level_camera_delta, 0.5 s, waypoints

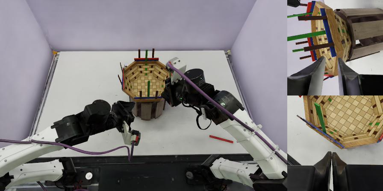R 81 612 408, -57 51 64, 79 12 61, 0. L -38 647 368, 78 41 47, -24 89 -39, 19. Camera 927, 1 84 55, 100 -1 0

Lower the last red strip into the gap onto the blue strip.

R580560490479578514500 L490470475464558500525
